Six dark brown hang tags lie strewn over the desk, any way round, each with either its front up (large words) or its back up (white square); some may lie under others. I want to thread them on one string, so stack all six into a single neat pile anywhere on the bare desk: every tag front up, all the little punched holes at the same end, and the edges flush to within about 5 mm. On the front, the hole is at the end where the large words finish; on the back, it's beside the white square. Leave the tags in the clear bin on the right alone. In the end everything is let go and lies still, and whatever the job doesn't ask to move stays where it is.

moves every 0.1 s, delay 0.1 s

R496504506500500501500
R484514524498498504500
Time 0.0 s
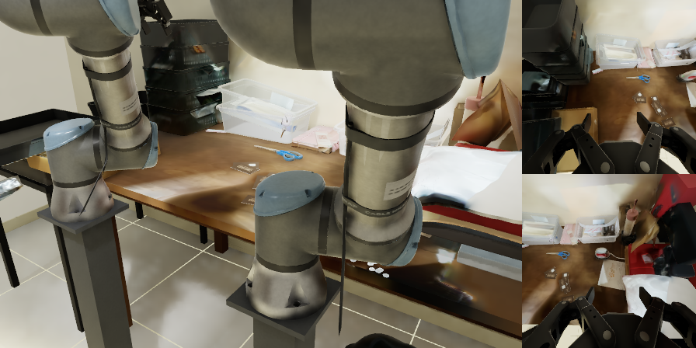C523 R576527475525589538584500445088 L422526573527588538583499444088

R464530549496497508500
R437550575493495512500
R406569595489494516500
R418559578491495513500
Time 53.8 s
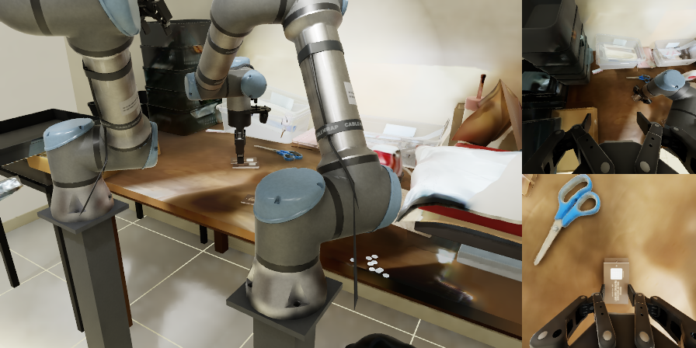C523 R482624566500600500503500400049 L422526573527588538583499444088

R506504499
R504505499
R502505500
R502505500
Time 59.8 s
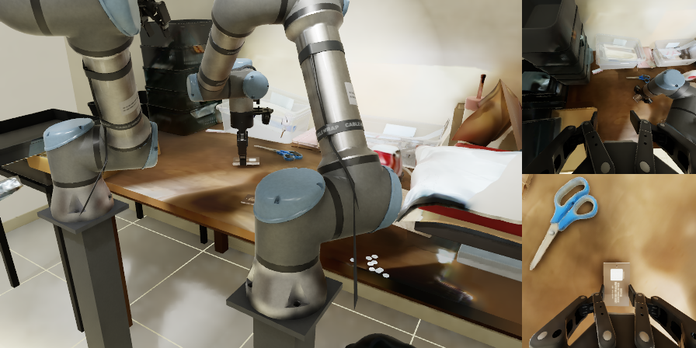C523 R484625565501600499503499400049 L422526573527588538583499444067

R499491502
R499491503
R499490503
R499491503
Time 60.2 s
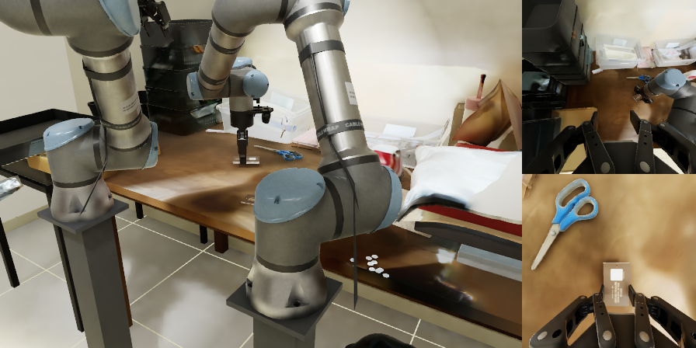C523 R484624566501600499503499400049 L422526573527588538583499444067

R500492502
R500494502
R500494502
R500495502
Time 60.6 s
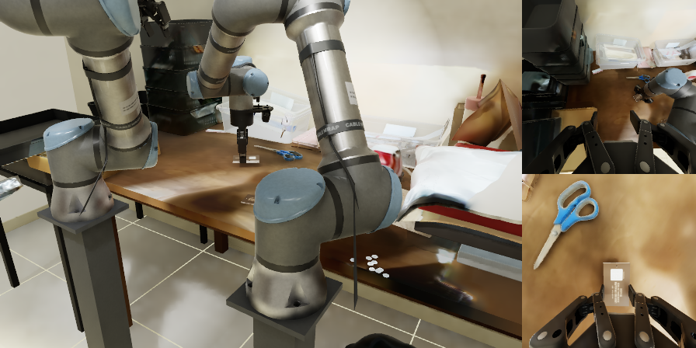C523 R484623566501600499503499400049 L422526573527588538583499444067

R500495502
R500495502
R500496502
R500498501
hold
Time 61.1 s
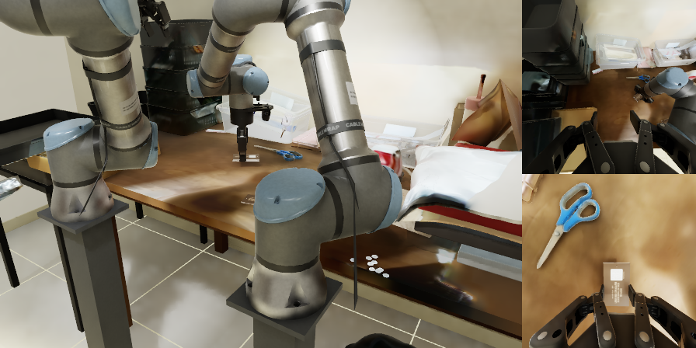C523 R484622566500600500503500400049 L422526573527588538583499444067

hold
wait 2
R500501500500477500490
R500501500500453500490
R500501499500432500490
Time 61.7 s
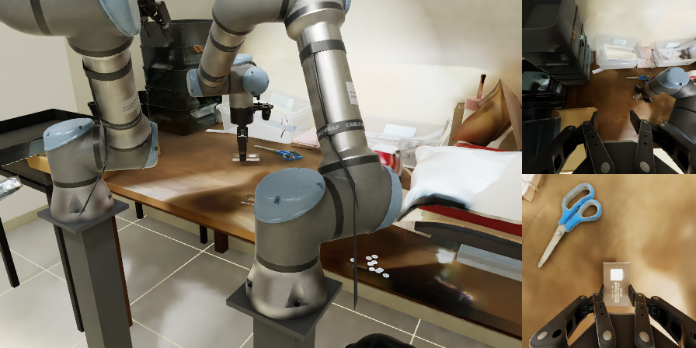C523 R484622566500600500508500400049 L422526573527588538583499444067

R500501499500417500490
R500501499499410500490
R500501499499406500490
R500501499499402500490
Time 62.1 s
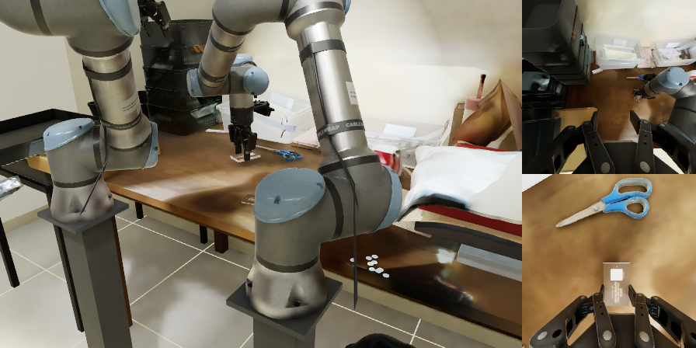C523 R484622566500600500564500423049 L422526573527588538583499444067

R500501499500399500490
R500501500500396500490
R500501499500393500490
R500501499500414500490
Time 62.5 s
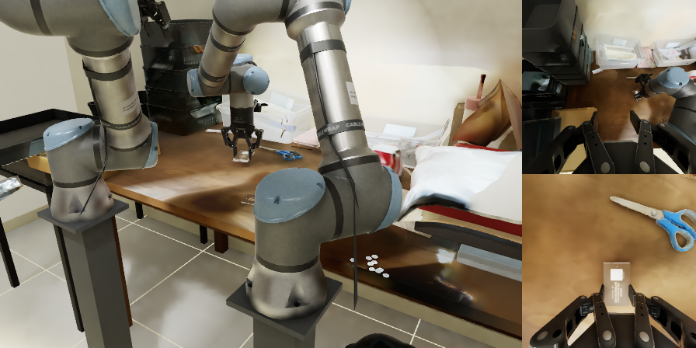C523 R484622566500600500599500484049 L422526573527588538583499444067

R500501499500434500490
R500501499500455500490
R500501499500474500490
R500501499500487500490
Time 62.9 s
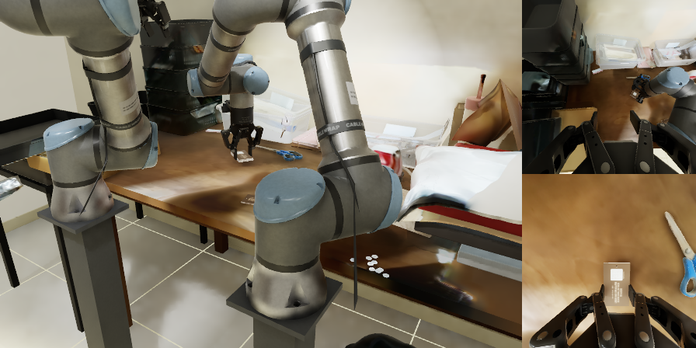C523 R483622566500600500591500541049 L422526573527588538583499444067

R501501499500494500490
hold
hold
hold
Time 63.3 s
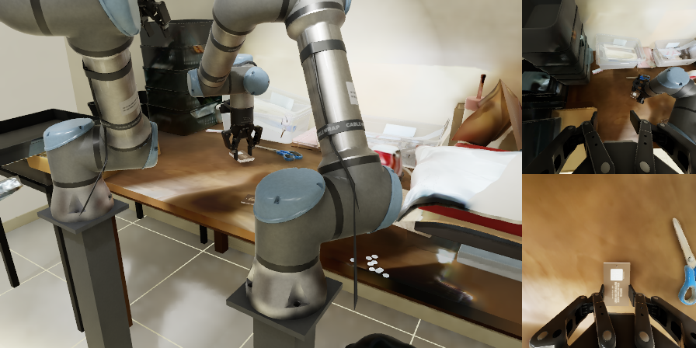C523 R484622566500600500587500549049 L422526573527588538583499444067

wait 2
R502495495500499500490
R508482480500494500490
R518464458500486500490
R528449433500477500490
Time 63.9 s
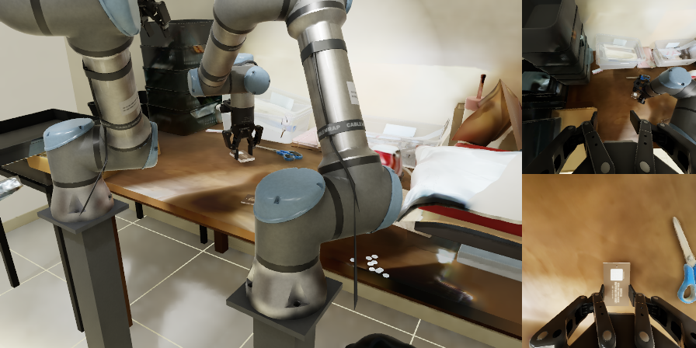C523 R484621564500600500587500550049 L422526573527588538583499444067

R538439411500470500490
R543439396500466500490
R535454416500473500490
R535462415499473500490
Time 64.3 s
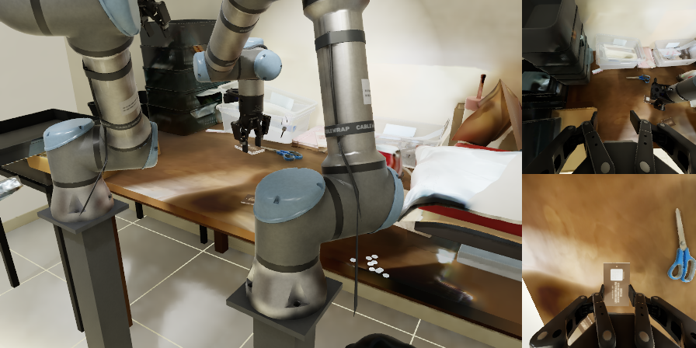C523 R493607546500600500573500568049 L422526573527588538583499444067

R531471422499476499490
R526479435499480499490
R518486453500486500490
R512493471500491500490
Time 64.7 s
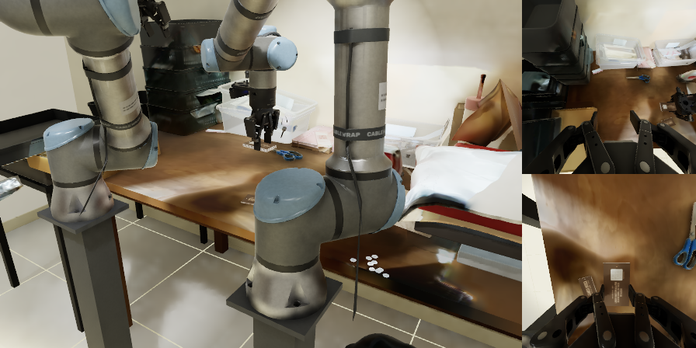C523 R501599527500600500558500581049 L422526573527588538583499444067

R506497485500495500490
R503499493
R501500497
hold
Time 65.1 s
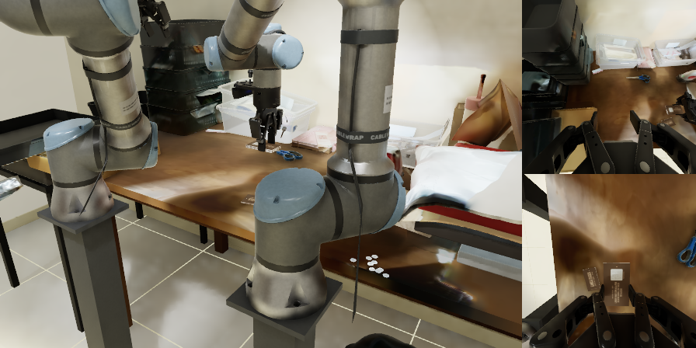C523 R503597522500600500554500584049 L422526573527588538583499444067

hold
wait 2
L504510500497502499500
L515535498489508494500
L533571492477516487500
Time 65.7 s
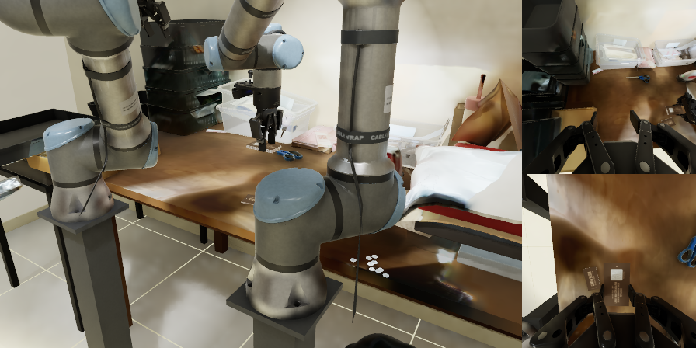C523 R503597522500600500553500585049 L423526573527589538583499444067

L553608480464524477500
L547594480469521480500
L561608463461523471500
L573611444455523462500
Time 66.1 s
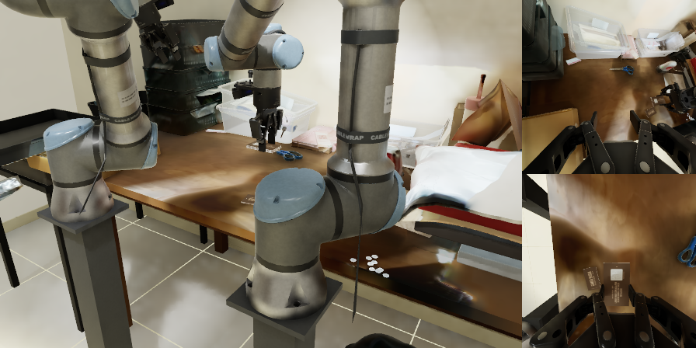C523 R503597522500600500553500585049 L432547571544589512571474435067

L561588450462518468500
L570585435456515460500
L573574425452508456500
L558555439461504464500
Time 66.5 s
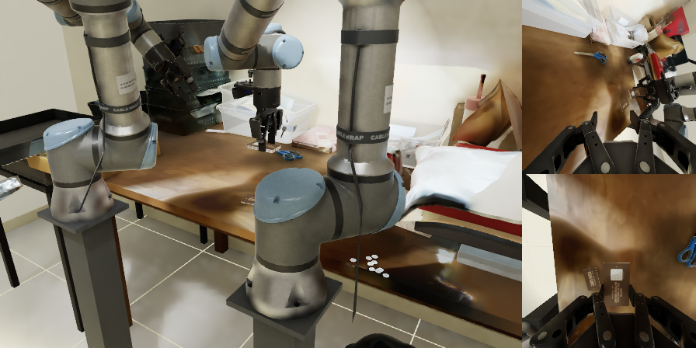C523 R503597522500600500553500585049 L448571559567570474546434440067

L559547435458498463500
L556538438458492465500
L553533441458487468500
L546527449461485473500
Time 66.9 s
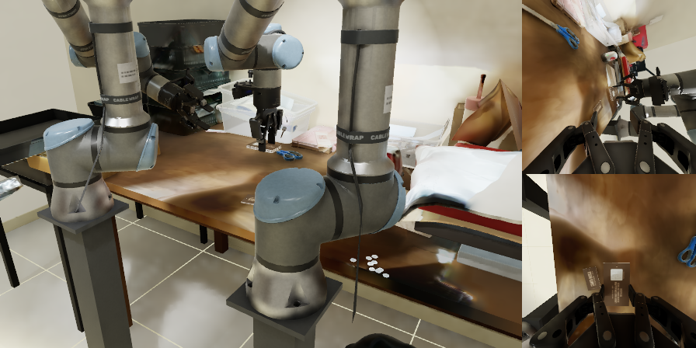C523 R503598522500600500553500585049 L464584543584532456519407469067

L534520462469487481500
L522513476480490489500
L512507486488494494500
L506504493494497497500
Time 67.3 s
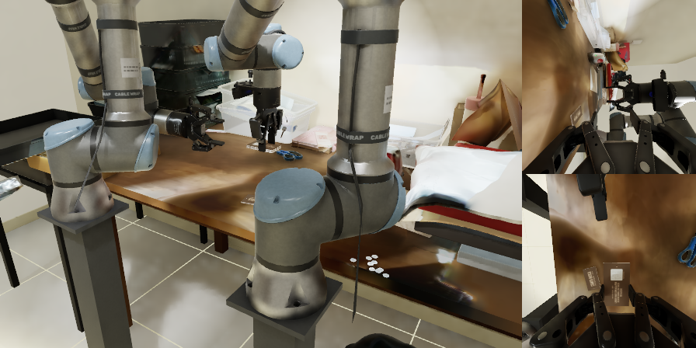C523 R503598522500600500553500585049 L473589533592503460502400496067

L503502496497499499500
L502501498
hold
hold
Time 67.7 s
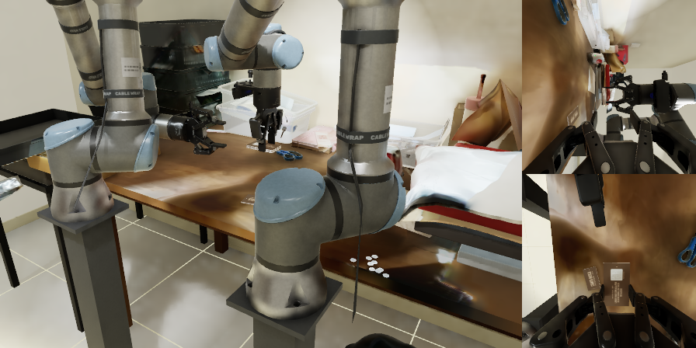C523 R503598522500600500553500585049 L474590532592500462500400500067

hold
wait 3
R480493508500495500490
R440482521500486500490
R418476526500481500490
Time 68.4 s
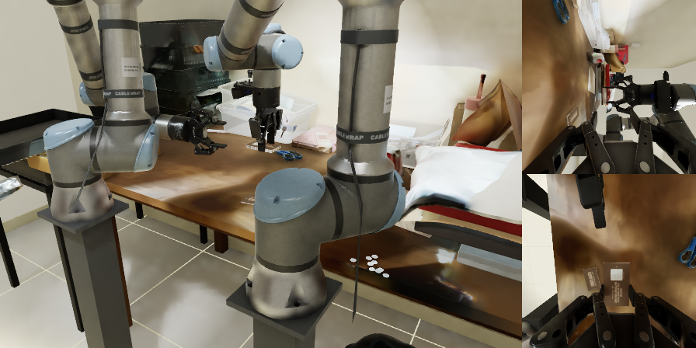C523 R502597523500600500552500585049 L474590532592500462500400500067

R427479523500483500490
R447486515500488500490
R470492508500493500490
R485496504500496500490
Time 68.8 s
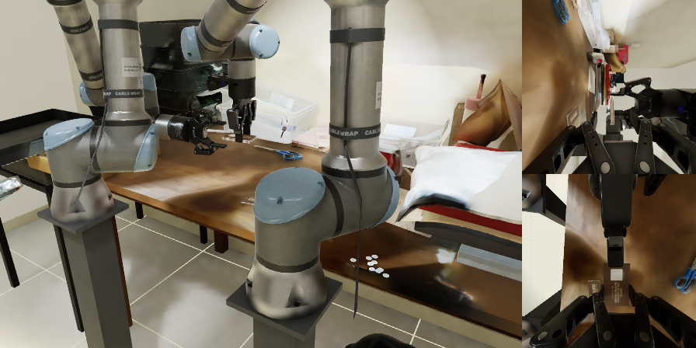C523 R485592528500600500540500592049 L474590532592500462500400500067

R493498502
R497499501
hold
hold
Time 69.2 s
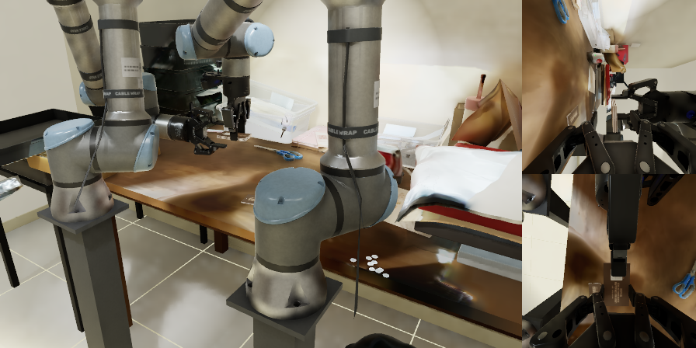C523 R482591528500600500538500593049 L474590532592500462500400500067

hold
hold
hold
L500500500500500500460
L500500500500500500460
